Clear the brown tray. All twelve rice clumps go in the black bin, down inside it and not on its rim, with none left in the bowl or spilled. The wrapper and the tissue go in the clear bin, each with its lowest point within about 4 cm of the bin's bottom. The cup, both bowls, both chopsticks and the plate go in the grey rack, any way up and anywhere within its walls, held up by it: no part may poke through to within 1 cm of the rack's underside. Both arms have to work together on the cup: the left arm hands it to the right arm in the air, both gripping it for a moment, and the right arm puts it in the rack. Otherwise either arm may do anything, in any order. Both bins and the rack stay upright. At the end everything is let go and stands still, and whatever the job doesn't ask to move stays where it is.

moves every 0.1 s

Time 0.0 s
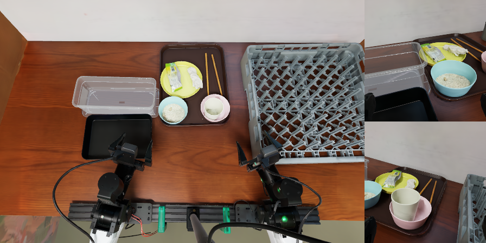C570 R552675299466502594593486534091 L461681300528512595596504471091

L511501507496501501500
L521502515492503502500
L528507522484504505490
L528500525483502505490
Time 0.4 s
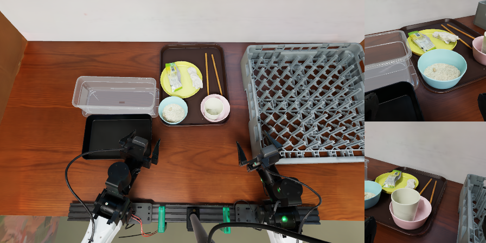C570 R552675299466502594593486534091 L469686304534527590593504464084

L520488520491500502495
L521486521491501501493
L526487524489502502493
L523487521491502501500
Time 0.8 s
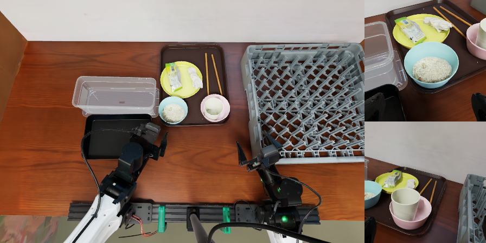C570 R552675299466502594593486534091 L476686310535543583591504460075

L526490522489503501493
L529491523487504502493
L528486522491504500500
L530488522490504500493
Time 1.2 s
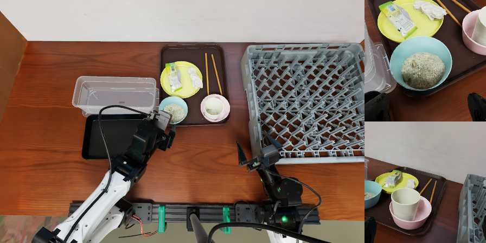C570 R552675299466502594593486534091 L483688316533559574590503457066

L535490523487506501493
L532488521491505499500
L534488521490506499494
L536491522486506500494
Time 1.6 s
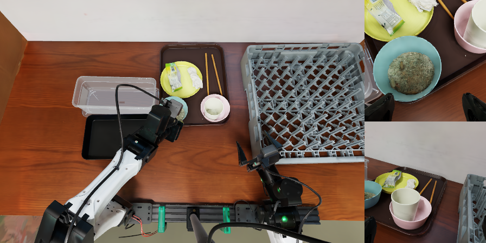C570 R552675299466502594593486534091 L491689321533572561588500452057

L533490521490505499500
L535491522490506498493
L537492521487506500493
L534492520490505499500
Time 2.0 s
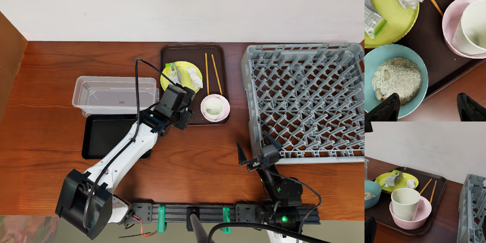C570 R552675299466502594593486534091 L499689327532582546585496448050

L533492519491505498493
L530493516490505499493
L531493518491505499500
L527495515493505498500
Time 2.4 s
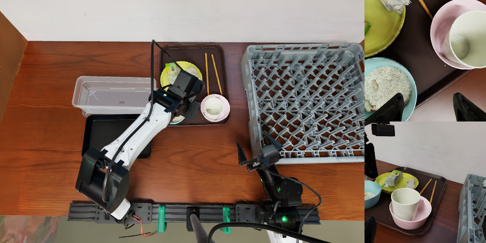C570 R552675299466502594593486534091 L506689332531589534584491446043

L524495512496504498500
L521495510497503498500
L519495509498503498500
L518496508498503498500
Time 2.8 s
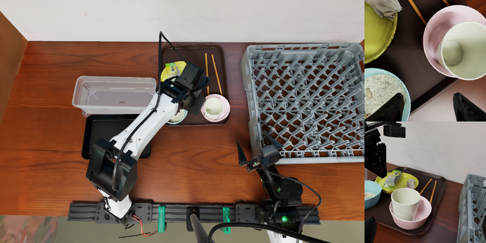C570 R552675299466502594593486534091 L510689335532590530583489445043

L517497508498503498500
L517497508498503498500
L517498507498503499500
L514497505
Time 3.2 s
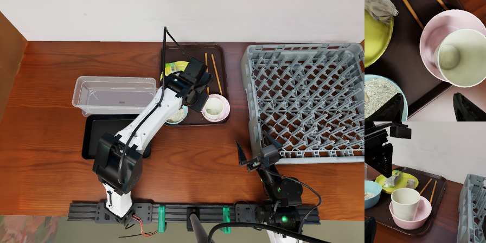C570 R552675299466502594593486534091 L512689336531591526582488445043

L512497504
L510497503
L509497503
L509498502
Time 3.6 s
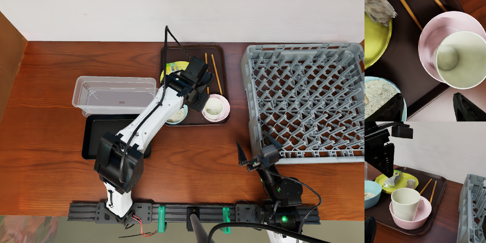C570 R552675299466502594593486534091 L513688337532591526582488444043

L509498502
L508499501
L505499501
L502499501
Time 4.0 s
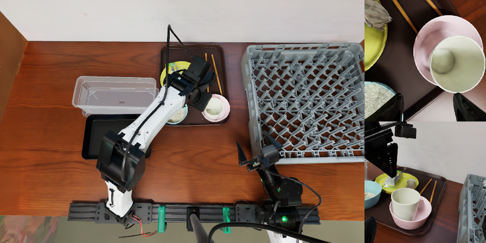C570 R552675299466502594593486534091 L515688337533591526581487443043

hold
hold
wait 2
L506511504
L512521508
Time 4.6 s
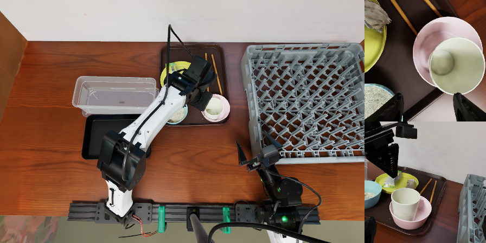C570 R552675299466502594593486534091 L516689338533591526581487443043

L516531511
L515533511
L509522508
L507518507
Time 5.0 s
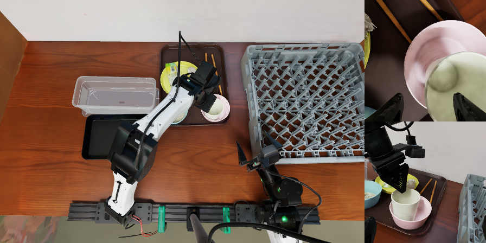C570 R552675299466502594593486534091 L521699340533591524580487441043

L507516508501497499500
L506518508501497500500
L502514504500497500500
L500508502500497501500
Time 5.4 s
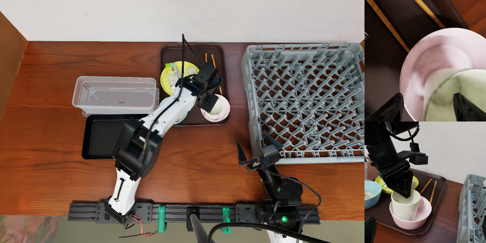C570 R552675299466502594593486534091 L523704342534590525580486441043

L498503501500497500500
L498503500500497501500
L498503500
L498503501
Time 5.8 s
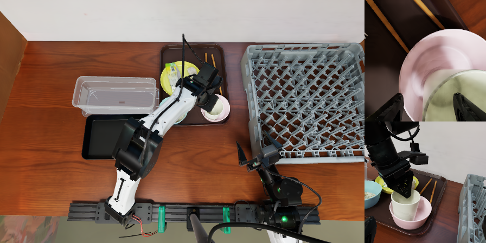C570 R552675299466502594593486534091 L524704342534590525580486442043

L498503500
L497503500500498501460
L498503499500499501460
L498503498499500501482
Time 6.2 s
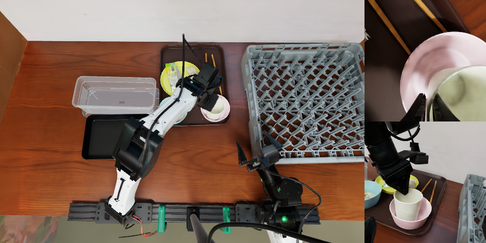C570 R552675299466502594593486534091 L523704343534590527581486443006

L498503498499500501494
L498502498499500500494
L499502498499500500494
L500499499
L500496500501500499494
L501490501
L501486502502500498494
L501482501500500499494
L501479501499500500494
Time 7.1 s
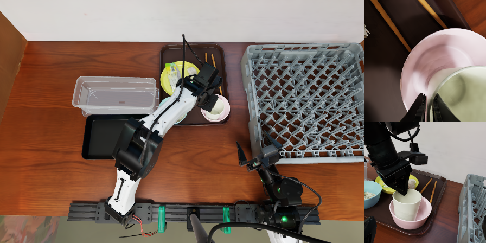C570 R552675299466502594593486534091 L523704342532591525581486444006

L502479504
L505481508503500498494
L505485507503500498494
L505487507503500498494
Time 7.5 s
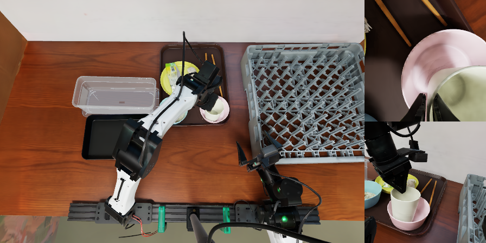C570 R552675299466502594593486534091 L522702341531592523582486444006

L505487507503500497494
L505487507503500498494
L504489506503500498494
L502493504
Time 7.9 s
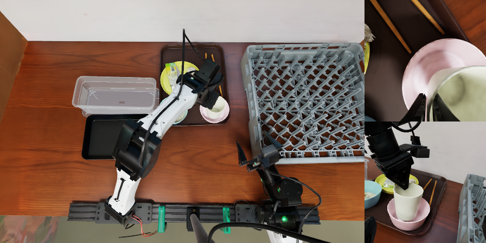C570 R552675299466502594593486534091 L523699343533591526581486444006

L501498501
L501498501
L500498501
L500498501
L500498501
hold
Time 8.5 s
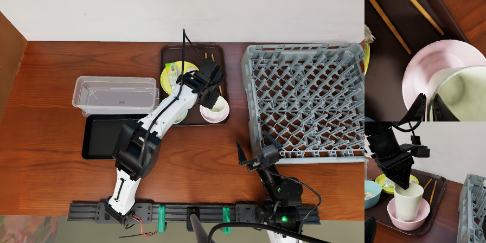C570 R552675299466502594593486534091 L524699343533591526581486443006

hold
R493500505498496500500 L500485500
R487500510496492500500 L500471499
R479503515492487499500 L499464500499500497494
R473501515491482499500 L498464500498500493494
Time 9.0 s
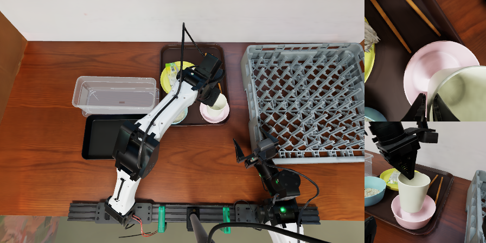C570 R549677303460509591591488540091 L523692343533591525581486444006

R469493516493478499500 L490469495494500488494
R467490516494476500500 L483469491490501483494
R467490516494475500500 L476467487488500479494
R469490515495476500500 L476470481488502477494
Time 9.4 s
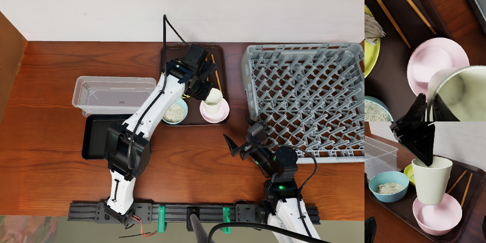C570 R540678309442520579580496560091 L517685342545588518580470448006

R477488510498481500500 L485480479490503482494
R480487508500483500500 L490487478490505484494
R482487507501485500500 L490490480491505485494
R483489508500486500500 L489490480491504486494
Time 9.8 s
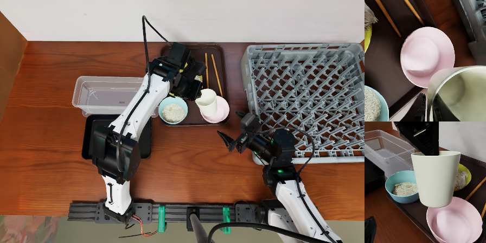C570 R534678313431524568570500571091 L512682339557582510574454452006

R485491507500488500500 L488488483493503487494
R489491504501491500500 L493489486495503490494
R490491503501492500500 L495490486496504492494
R490492504501492500500 L494492486496504493494
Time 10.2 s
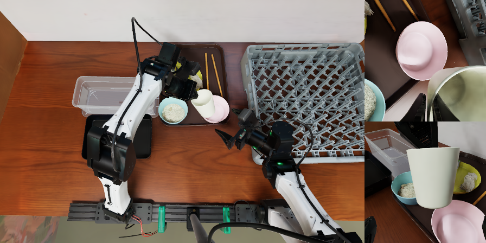C570 R532678315426526562565502576091 L510680337563578506571446454006

R490493505501493500500 L492492486496503493494
R489493505501493500500 L491492487497502493494
R488493505501492500500 L491491487497502492494
R490493504501493500500 L493492488497502493494
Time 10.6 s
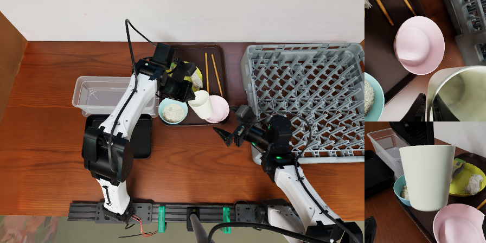C570 R530678317424527559562504579091 L507680336566575504568442456006

R492493502502495500500 L496493489498503495494
R494493500502496500500 L498494490499503496494
R495493500502496500500 L499494490499502497494
R495493500503496500500 L499494491499502497494
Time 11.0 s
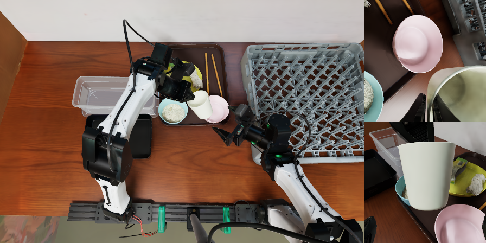C570 R529678317423527557561504580091 L507679335567574502567441456006

R495492501503497500500 L499495491499502497494
R496495500502497500500 L499495494500502497494
R498496500 L499497496
L499499498
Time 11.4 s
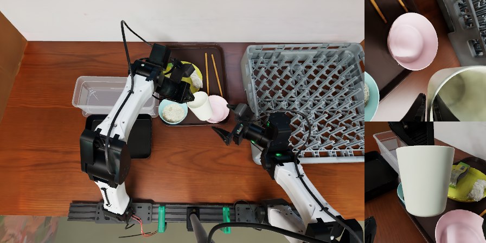C570 R528676317421526556558502581091 L507678334569572501565439455006

hold
hold
hold
hold
R490503506
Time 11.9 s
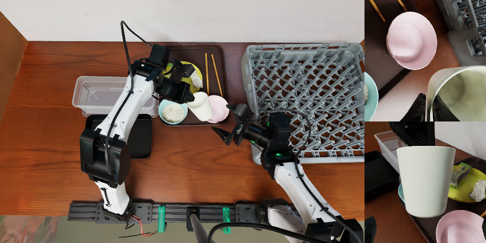C570 R528676317421526555557502582091 L507678333569572501564439454006

R479506512
R474508517
R480508519498505500500
R486507518498507500500
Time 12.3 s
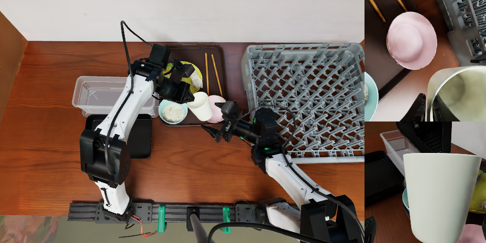C570 R518679320418526551553501585091 L507678333569572501564439454006

R491504516499507500500
R493503514499506500500
R495502513499506501500
R495502512500505501500
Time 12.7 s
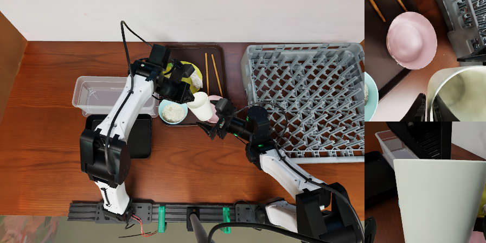C570 R515680323419526553555501584091 L507678333569572501564439454006

R496502511499505501500
R496502510499504501500
R495500510500504501500
R495501509500504501500
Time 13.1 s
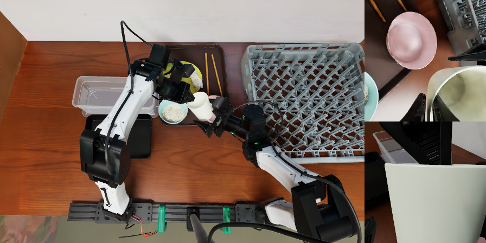C570 R513681325419526553555501584091 L507678333569572501564439454006

R498500507500504500500
R501500506499504500500
R502498506500504501500
R502500505499504501500
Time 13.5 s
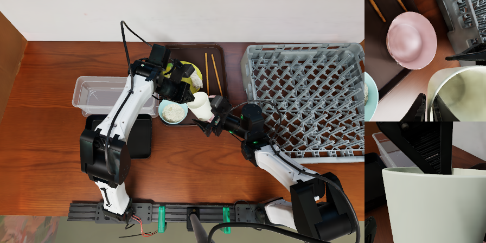C570 R512681325419526553555501583091 L507678333569572501564439454006

R502501504499504500500
R502500504499504500500
R502500503499503500460
R501500502500502501460
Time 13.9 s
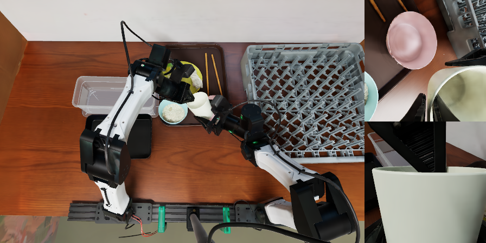C570 R513681326421527555558501582068 L507678333569572501564438455006

R500499501500501501460
R500500500500501501460
R500500499499500501460
R500500499499500501460
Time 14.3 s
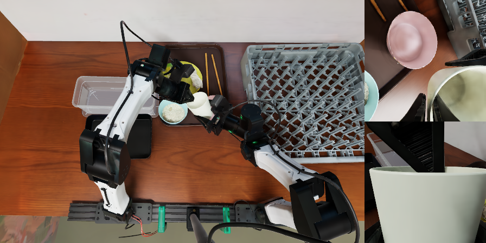C570 R512681327421526555558501582067 L506678333569572501565439455006

R500500499
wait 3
L500501500500500500520
L500501500500500500520
L500501500499500500515
R501502499
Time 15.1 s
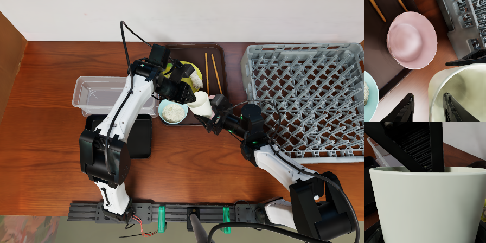C570 R512681327421526556559504581067 L507678333569572501564439454025

R501502499502500498490
R501502499502500498490
R501502499
R501502499
R501502499 L495489504
